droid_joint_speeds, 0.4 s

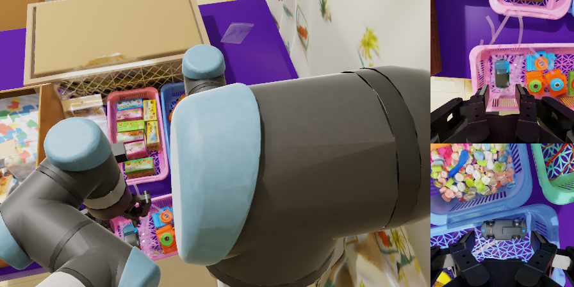R joints -176 -71 120 -139 -90 104, 484 -29 29, 0 0 -100, -99 16 0, 77. L joints -218 -116 146 -120 -90 -48, 281 151 106, 0 0 -100, 18 -98 0, 37. Camera -2 -3 806, 54 -5 -84, -10 -99 0

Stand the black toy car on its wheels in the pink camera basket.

[0.00, 0.01, 0.01, -0.01, 0.00, 0.00, 0.09, 0.00, 0.00, 0.00, 0.00, 0.00, 0.00, 0.56]
